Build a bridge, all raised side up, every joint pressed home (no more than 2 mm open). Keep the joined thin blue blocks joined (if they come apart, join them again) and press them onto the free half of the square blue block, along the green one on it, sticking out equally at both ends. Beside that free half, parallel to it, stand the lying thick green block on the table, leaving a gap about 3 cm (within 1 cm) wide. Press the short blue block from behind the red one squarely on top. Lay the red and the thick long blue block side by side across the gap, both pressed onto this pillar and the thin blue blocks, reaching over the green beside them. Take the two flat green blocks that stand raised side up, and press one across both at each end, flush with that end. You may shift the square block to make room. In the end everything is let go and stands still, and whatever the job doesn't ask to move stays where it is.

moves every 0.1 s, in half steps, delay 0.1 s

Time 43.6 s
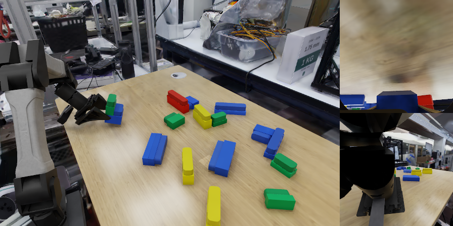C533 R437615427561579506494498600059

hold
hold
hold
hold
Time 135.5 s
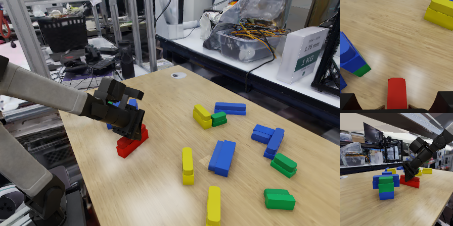C533 R465620397540571558583499444028

R500500500500500500473
R500500500500500500474
R500500500500500500474
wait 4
R500478506500504502490
R501456512500508504490
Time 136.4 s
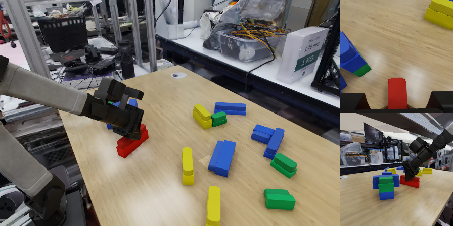C533 R465619397540571558583499444028

R497426528500520508490
R492408536501532514490
R480408537499544520490
R475424529493554524490
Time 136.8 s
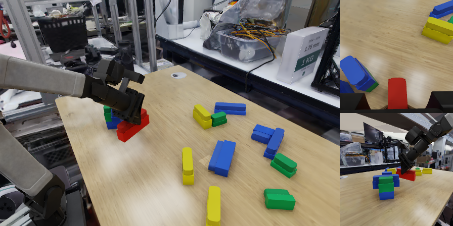C533 R466605405543568559579503439028

R473452515485560527490
R470468507479564527490
R468476506477566523490
R470474507479566517490
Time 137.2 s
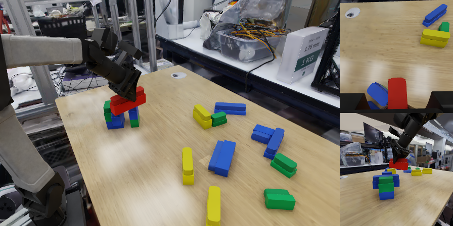C533 R463590416548572550562512423028

R469482512480566509490
R471488511480568503490
R471504515482566495490
R473514515481562489490
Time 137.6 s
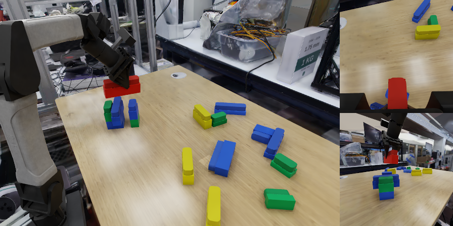C533 R457582426556576533539511409028

R484520497483550489490
R493532486485540489490
R503536476487530489490
R503536484491524488490
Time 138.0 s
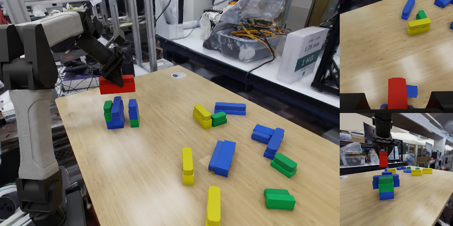C533 R453585431564575516519505402028

R506534494493518488490
R500530500496514490490
R498528500496510490490
R498524500496510492490
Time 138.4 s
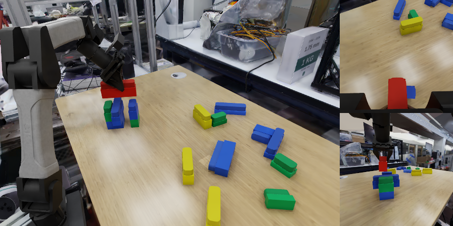C533 R453589431567574512513504401028

R498522500496508492490
R498524500496508492490
R498522500496508492490
R500514498496506492490
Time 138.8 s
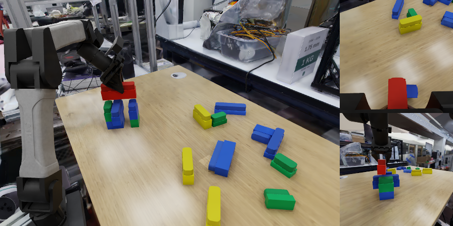C533 R452591432568573510510504401028

R502510496496504492490
R502506494496504494490
R504506494496504494490
R502506494496504494490
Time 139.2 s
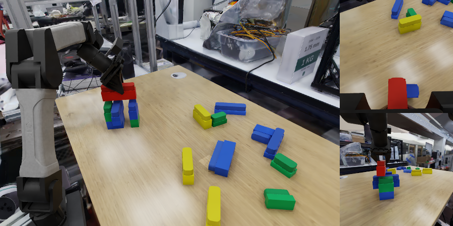C533 R452592432569572509509503400028

R502506494
R500506496
hold
hold
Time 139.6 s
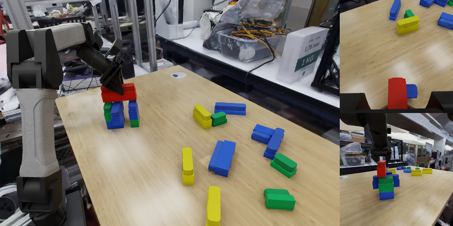C533 R452593432571570506508501400028

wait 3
R498506500
R498512502498500502490
R496518502
R496518502
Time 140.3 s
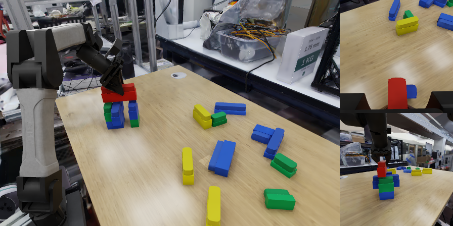C533 R452593432571570506508501400028

R496514500
R496510500
R496508500
R496508500
R496508500
R496508500
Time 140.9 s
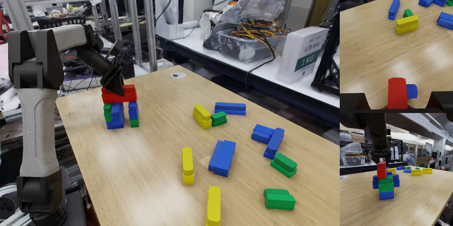C533 R452595432571570505507500400028

R498506500
hold
hold
R498506500498498502490
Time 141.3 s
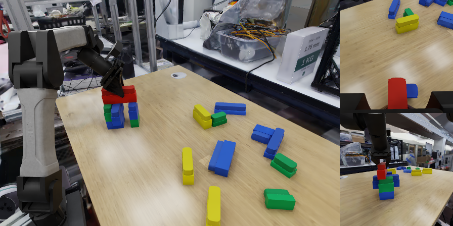C533 R452595432571570506507500400028

R498512498
R498512498
R498516500494500502490
R498514502494500502490
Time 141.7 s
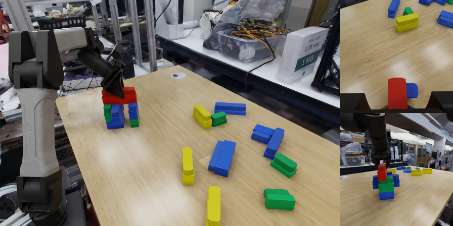C533 R452597432571570505507499400028

R498516502494498502490
R498516500496498502490
R498516500500498502490
R498518500
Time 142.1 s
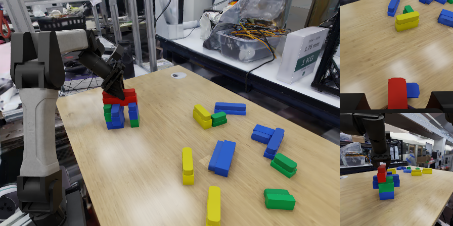C533 R452599432571571504507498400028

R498516498
R496514498
R496512498
R496516496
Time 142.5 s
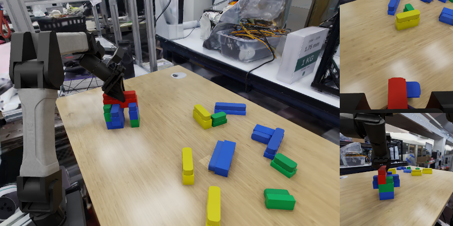C533 R452601432571570505508499400028

R494520496
R494520496
R494522496
R496516496
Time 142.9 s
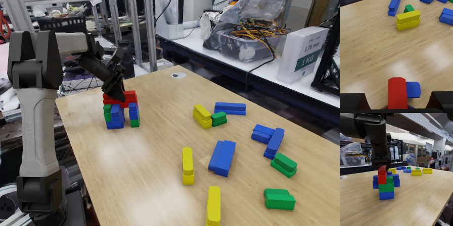C533 R452601432572569506508500400028

R496510498
R496504498498500506490
R498500500
R498500500498500506490
R498500500498500506490
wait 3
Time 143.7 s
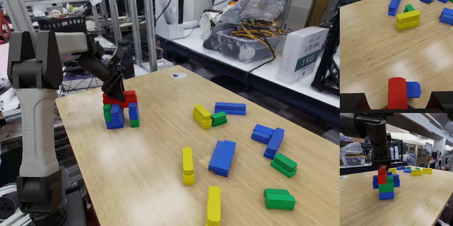C533 R452601432571570506508500400028

hold
hold
hold
hold
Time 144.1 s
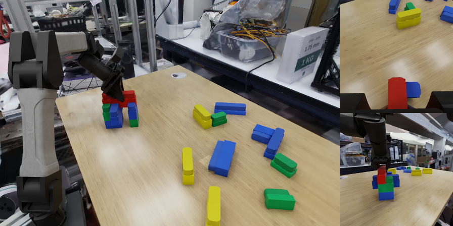C533 R451601432570571506508500400028

hold
R500502498498500500537
R500502500498500500537
R500502500498500500535
R504498500500500496514
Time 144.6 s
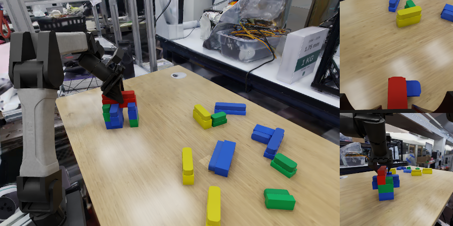C533 R451602432569572505508499400058

R506492498
R506492500
R506492500
R506492500
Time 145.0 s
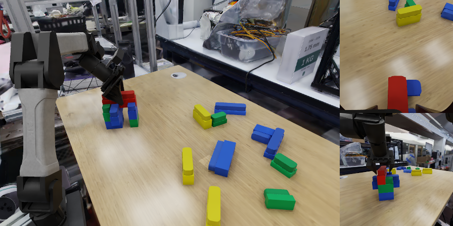C533 R450602432569572505508499400064

R506492500
R504494500
R502494500
R500496500
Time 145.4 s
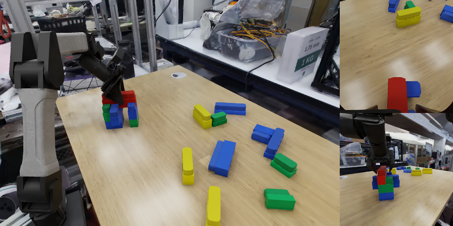C533 R451602432570571505508498400064

hold
hold
hold
R500476496506500502500
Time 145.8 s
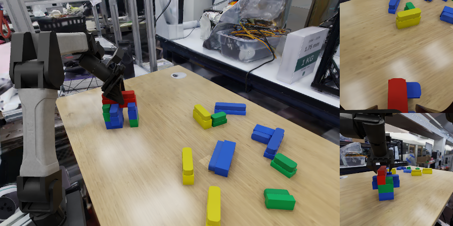C533 R451601432570571505508499400064

R500456494512500499500
R502420490520498499500
R503390488528498499500
R529402483514492503500
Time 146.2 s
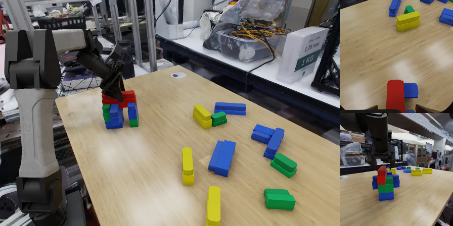C533 R451595431571570509508504400064

R555430477498488506500
R555468481488488509500
R559502481477484513500
R553520479467476518500
